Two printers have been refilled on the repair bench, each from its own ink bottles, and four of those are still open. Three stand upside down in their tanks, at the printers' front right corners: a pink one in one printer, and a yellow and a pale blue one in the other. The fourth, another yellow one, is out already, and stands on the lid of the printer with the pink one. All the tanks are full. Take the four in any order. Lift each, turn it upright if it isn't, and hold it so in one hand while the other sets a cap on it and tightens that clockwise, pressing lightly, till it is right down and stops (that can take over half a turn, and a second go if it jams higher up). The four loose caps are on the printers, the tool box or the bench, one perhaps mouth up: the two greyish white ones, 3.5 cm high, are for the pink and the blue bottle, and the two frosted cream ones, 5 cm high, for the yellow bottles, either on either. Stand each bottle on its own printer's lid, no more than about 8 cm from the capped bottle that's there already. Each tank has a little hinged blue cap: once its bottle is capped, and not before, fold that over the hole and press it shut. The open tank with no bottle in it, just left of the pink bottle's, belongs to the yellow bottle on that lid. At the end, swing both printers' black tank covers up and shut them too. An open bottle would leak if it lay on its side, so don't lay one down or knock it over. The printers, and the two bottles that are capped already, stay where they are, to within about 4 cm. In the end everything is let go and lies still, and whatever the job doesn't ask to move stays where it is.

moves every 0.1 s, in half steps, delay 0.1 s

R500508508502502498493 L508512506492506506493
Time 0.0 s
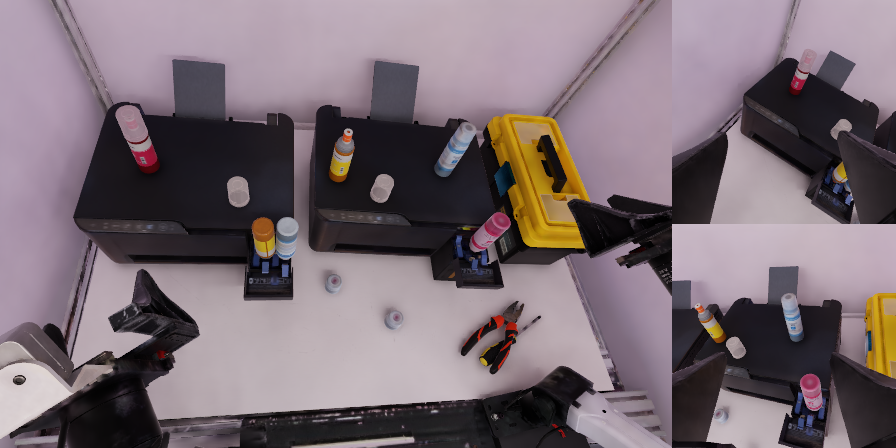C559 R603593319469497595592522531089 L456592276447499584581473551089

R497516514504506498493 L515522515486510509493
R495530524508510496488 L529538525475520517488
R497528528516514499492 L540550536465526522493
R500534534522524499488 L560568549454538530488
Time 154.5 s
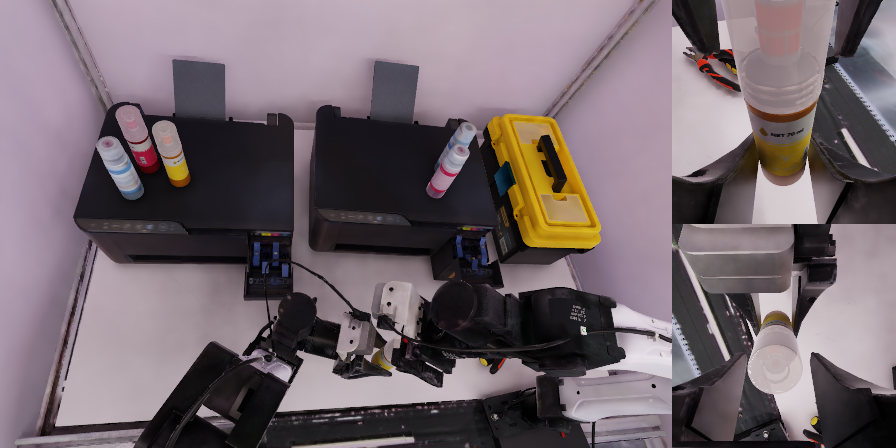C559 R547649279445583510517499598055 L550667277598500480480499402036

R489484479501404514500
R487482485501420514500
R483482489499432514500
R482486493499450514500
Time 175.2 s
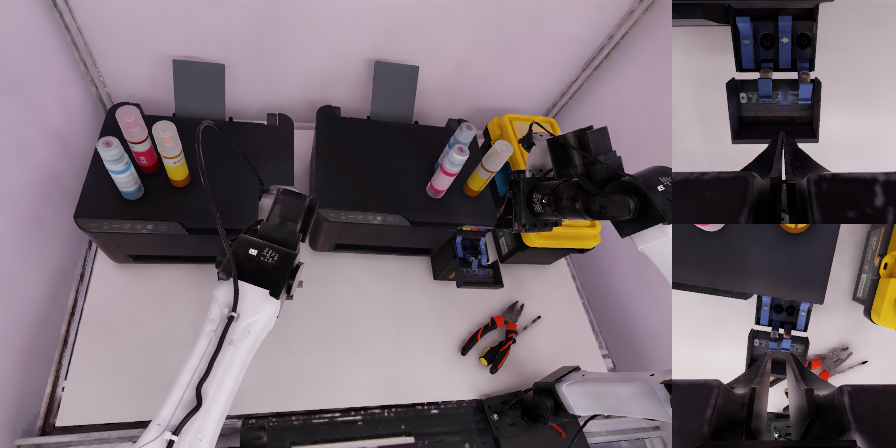C559 R597641333491586550599502514012 L496657311497587550600500506000

R503586450498524498490
R502578464500522496500
R503560476498518496500
R507550480498514494500
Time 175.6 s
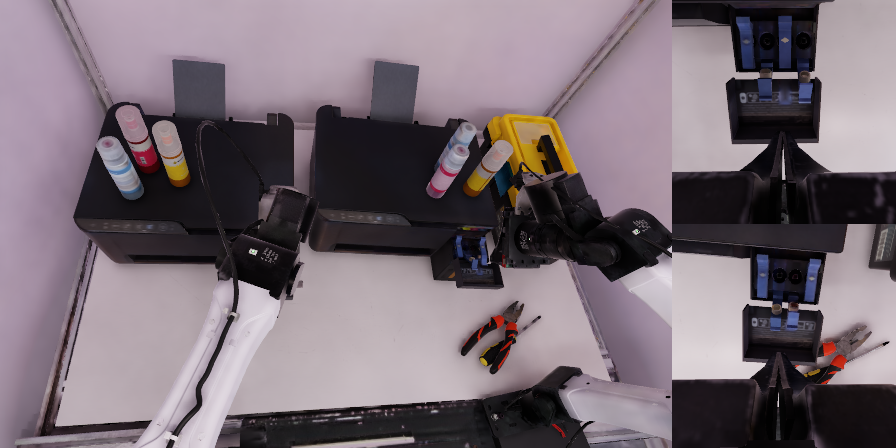C559 R597652323494587549600502508000 L496657311497587550600500506000

R508534490498512496500
R508526492498510494500
R506520496498508494500
R506522496496506494500
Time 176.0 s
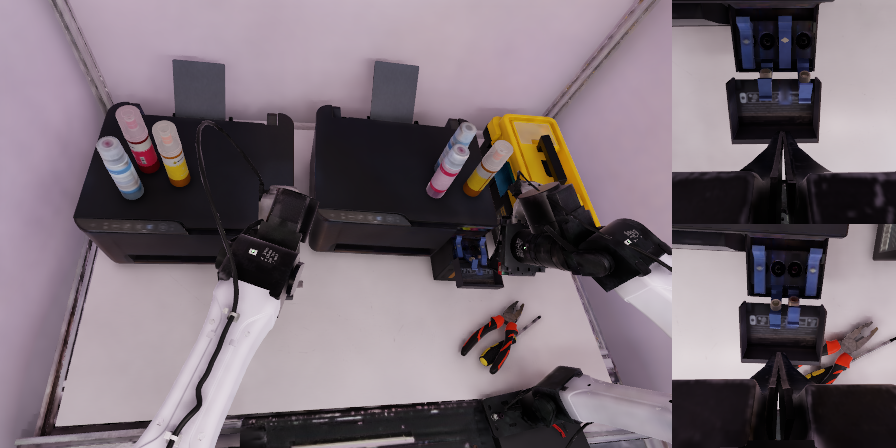C559 R597655322495587550600503505000 L496657311497587550600500506000

R506522494496506494500
R506522494496506494500
R506520494496504494500
R504516496496504496500
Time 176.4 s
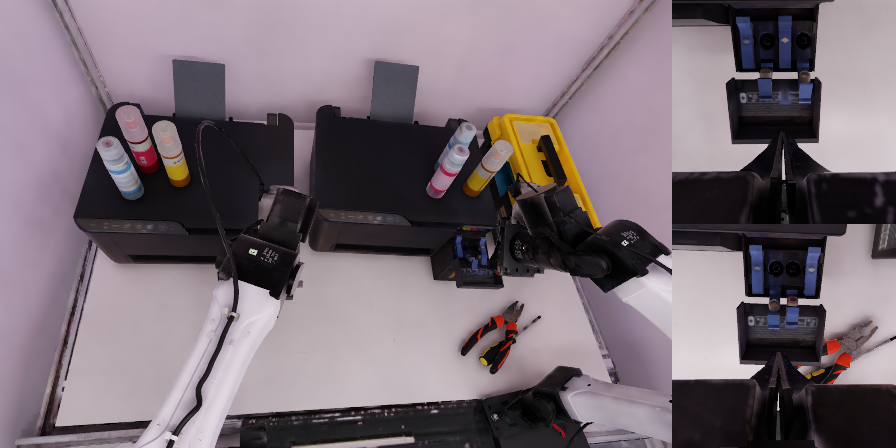C559 R597656321497587549600502503000 L496657311497587550600500506000

R504510500
R502506500
R500506500
R500504500
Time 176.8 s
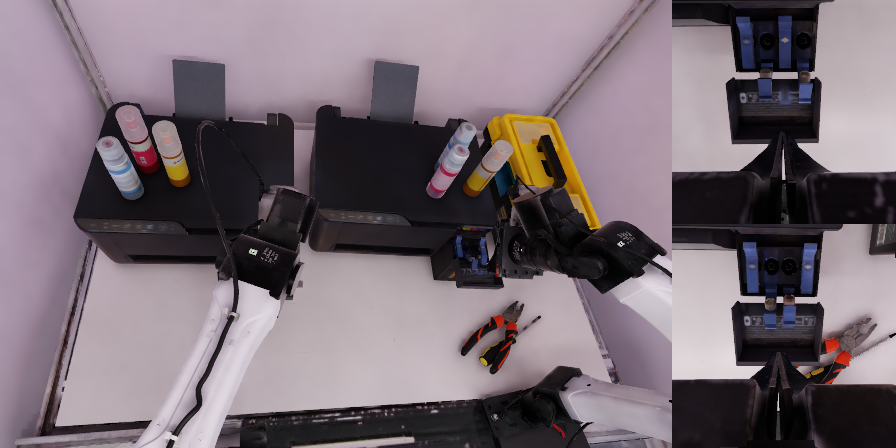C559 R598657321499587549600500502000 L496657311497587550600500506000

hold
hold
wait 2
R496508502506500500500 L496506504504500500500
R490516505510500501500 L492510508508500500500
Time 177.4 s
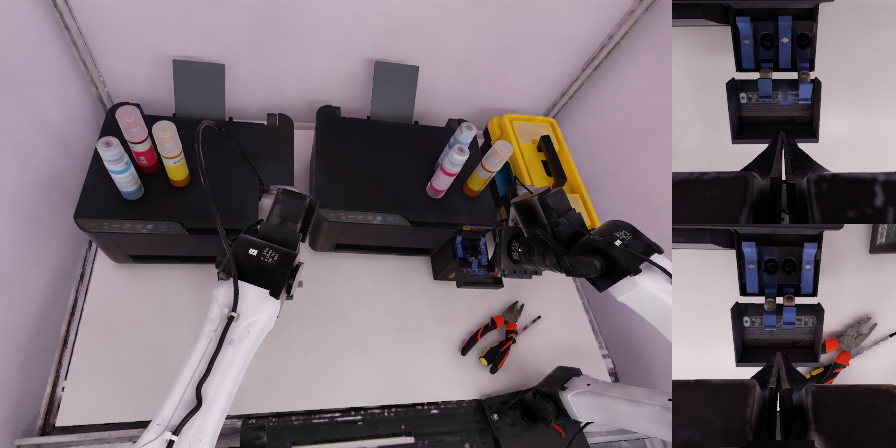C559 R598658321499587549600500502000 L496657311497587550600500506000

R486528505516500503500 L488518507512500501500
R484526507522502505500 L482528503514500503500
R486520509526502505500 L478534499514498503500
R487514511526502505500 L478532499516498503500
